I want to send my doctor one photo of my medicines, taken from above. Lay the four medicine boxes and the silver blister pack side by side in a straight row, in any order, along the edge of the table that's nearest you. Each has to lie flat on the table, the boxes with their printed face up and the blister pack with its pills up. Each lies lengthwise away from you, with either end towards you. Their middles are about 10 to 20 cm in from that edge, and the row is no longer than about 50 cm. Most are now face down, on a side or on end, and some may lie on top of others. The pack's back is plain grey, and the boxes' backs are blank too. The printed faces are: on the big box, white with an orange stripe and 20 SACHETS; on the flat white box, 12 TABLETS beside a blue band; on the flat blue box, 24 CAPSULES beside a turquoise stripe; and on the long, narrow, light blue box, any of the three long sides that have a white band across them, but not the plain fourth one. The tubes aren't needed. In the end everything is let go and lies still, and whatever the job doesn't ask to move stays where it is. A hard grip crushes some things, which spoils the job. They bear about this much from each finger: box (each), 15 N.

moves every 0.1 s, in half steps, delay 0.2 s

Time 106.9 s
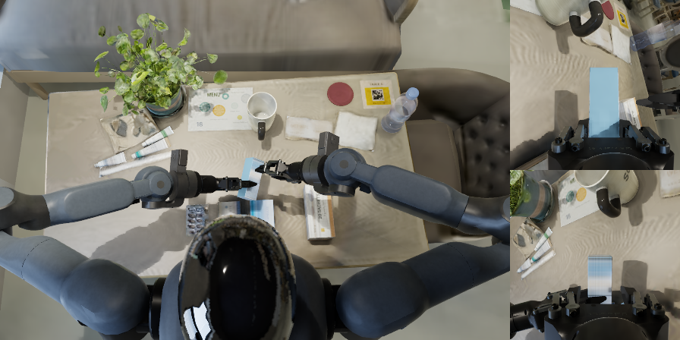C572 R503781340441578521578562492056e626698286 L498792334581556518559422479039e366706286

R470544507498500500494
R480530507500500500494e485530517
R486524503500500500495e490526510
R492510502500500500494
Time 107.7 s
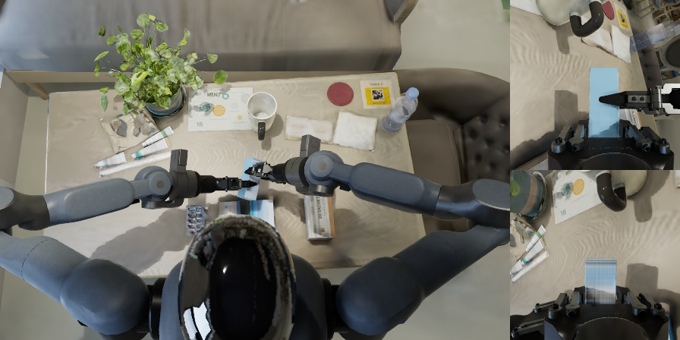C572 R496791341442579520579561492041e620705294 L498792334581556518559422479039e366706286

R500500500500500500494
R502500500500502500494
R502500500500502500495
R502500500500500500495
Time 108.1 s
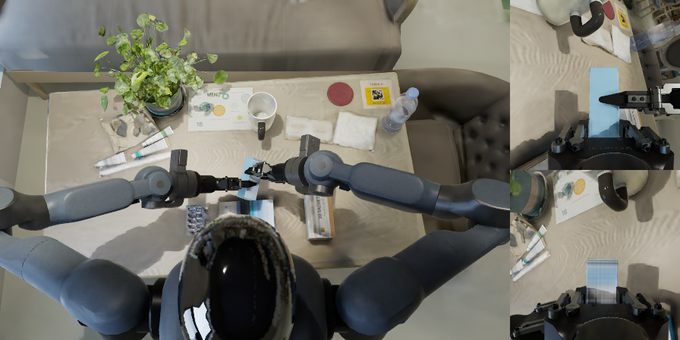C572 R495791341441578520579561492038e620705295 L498792335581556518559422479039e366706286

R502502500500500500507
hold
hold
hold
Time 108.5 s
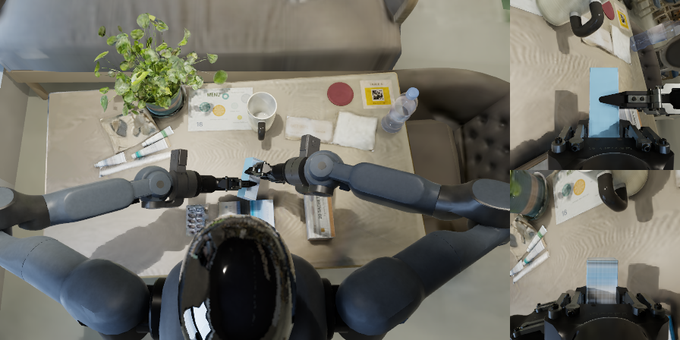C572 R495791341441578521579561492039e620705294 L498792335581556518559422479039e366706286

L500500500500500500526
L500500500500500500526
R496498498 L500500500500500500519
R496498498 L500500500500500500505
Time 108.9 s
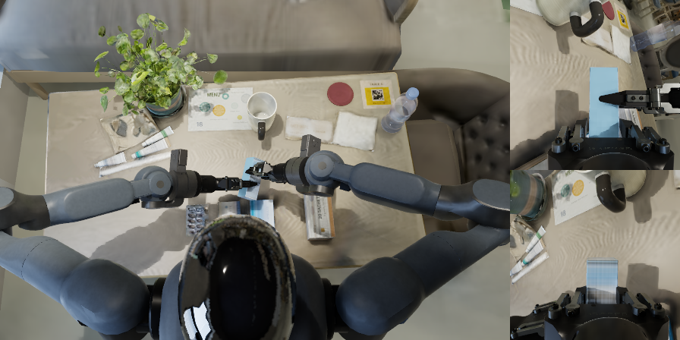C572 R496791342442579521579561491039e620705294 L498792335581556518559422479060e365706286

R496498498
R496498498
R496498498
R517508483497496488500 L478484495
R539518470493492476500 L454468490
R556522458494486464500 L422464497502502504500
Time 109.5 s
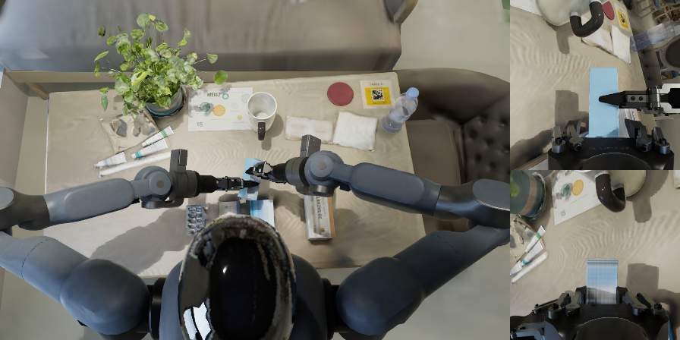C572 R498793340445581519581557491039e620704295 L497791334581556518559422479064e364704283

R568528451492484456500 L404466500504504506500
R571530445490484456500e483506523 L389482513506506508538
R572532447490484456500e479516525 L387494519506508510538
R566532447490484458500 L381502531505506512528
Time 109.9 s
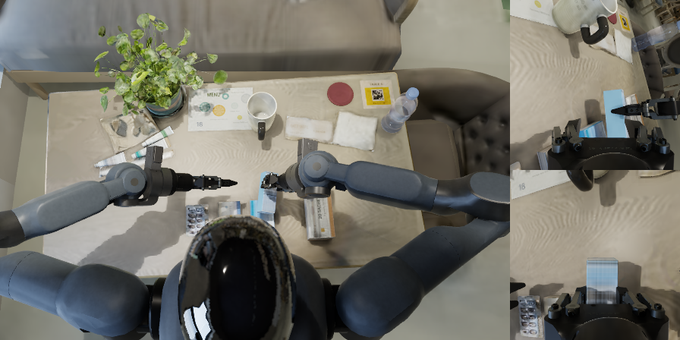C572 R513799330471595509596529497039e617703299 L478785333580559515560424476075e358697270

R564530449492486460500 L381502531505506512509
R541532468495490474500 L389502529506506510500
R521536483497494486500 L399502526504504508500
R512534497498498494500 L421502521504502508500
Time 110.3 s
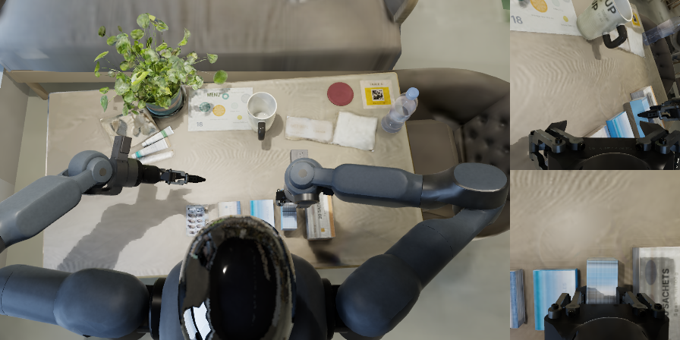C572 R525806320497600501600503506039e613706304 L455785337576564512564430469103e356692260

R506528500 L439502517504502506500
R504520502 L472500509
R502514500e491492512 L488500507
R502508502500500498516e493488512
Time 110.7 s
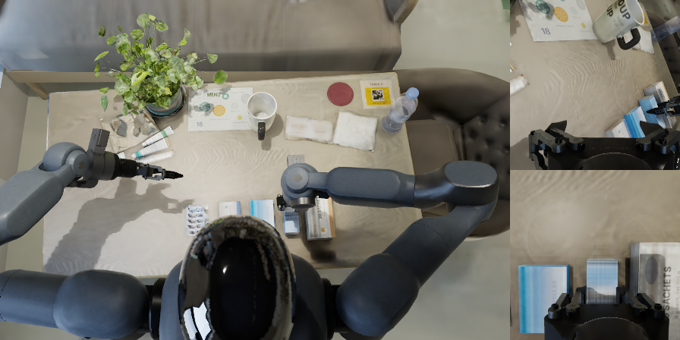C572 R526811319499600501600501507039e611707306 L443785340574566512566433467103e356691257

R502500506500500498516
R502500504500502500512
R504500504
R504500504
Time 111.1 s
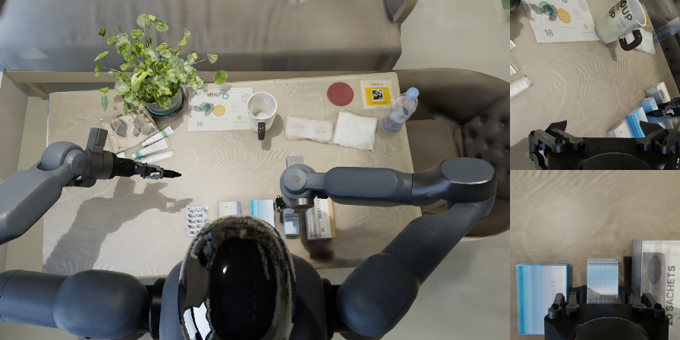C572 R526812319500600500600500507053e610707307 L443785340574567512566433467103e356691257

R502500504
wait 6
R500472500
R500444500
R516418507504498500500
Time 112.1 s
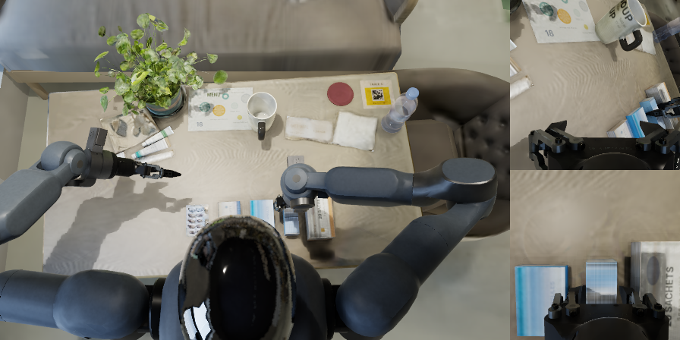C572 R527811319500600500600500505054e612705306 L442785340574567512566433467103e356691257

R536406510506498500500
R567424519510500500540
R591448526512500501540
R605466527512502501537
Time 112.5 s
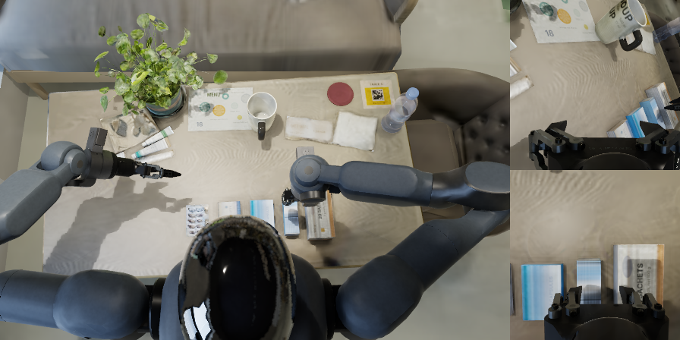C572 R535794323500600504600500506066e619697297 L442785340574567512566433467103e356691257

R605472529514502501519
R597482524512502501508
R587490522510502500500
R567496517508502500500
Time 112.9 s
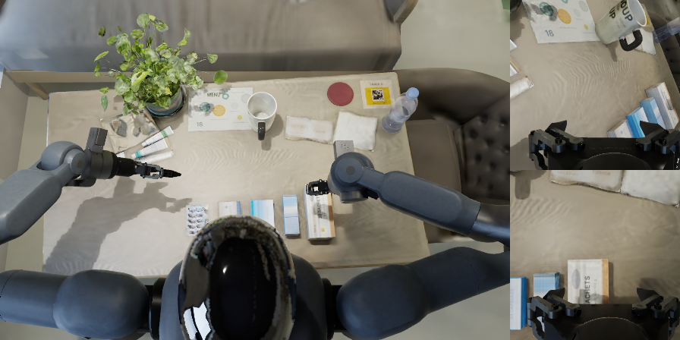C572 R557789329500599514600500505103e630690275 L442785340574567512566433467103e356691257

R554498512
R526500505
R510500502
hold
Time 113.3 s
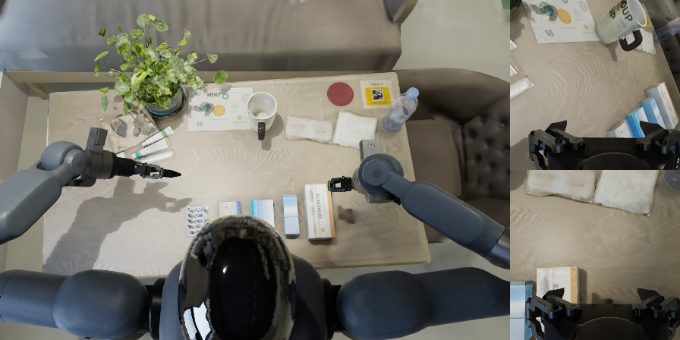C572 R568788332500599517600500504103e634689263 L442785340574567512566433467103e356691257

hold
hold
hold
hold
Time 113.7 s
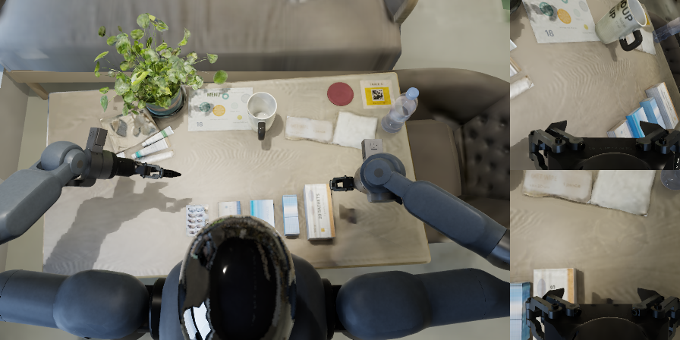C572 R568788332500599517600500504103e634689262 L442785340574567512566433467103e356691257

hold
hold
hold
hold
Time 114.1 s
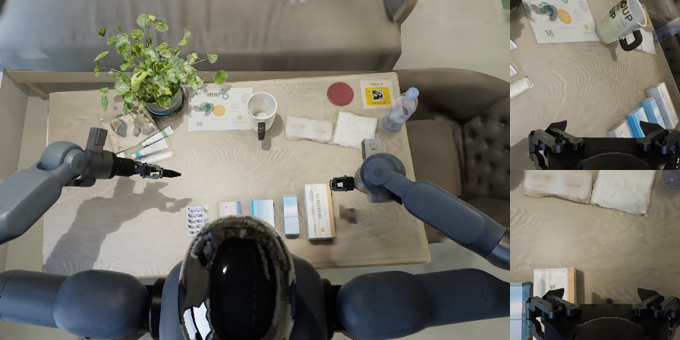C572 R568788332500599517600500504103e634689262 L442785340574567512566433467103e356691257

hold
hold
hold
hold
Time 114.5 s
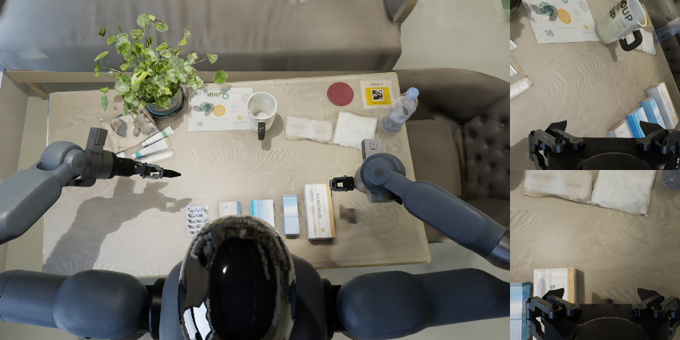C572 R568788332500599517600500504103e634689262 L442785340574567512566433467103e356691257

done
